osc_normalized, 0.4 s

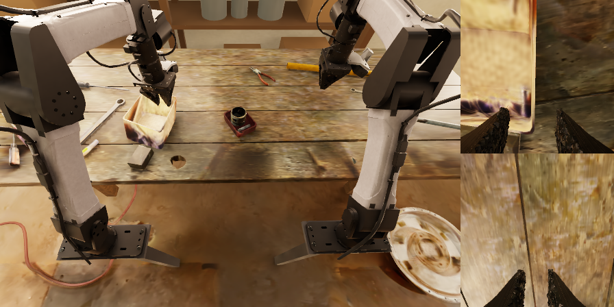R 440 -321 138, 0 0 -100, -100 10 0, 18. L 381 192 122, 0 0 -100, -22 -97 0, 36. Camera -89 0 555, 54 -2 -84, -2 -100 1

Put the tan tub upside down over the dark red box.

[0.000, 0.000, 0.000, 0.000, 0.000, 0.000, 0.61, -0.004, -0.003, -0.103, 0.001, -0.004, -0.001, 0.24]
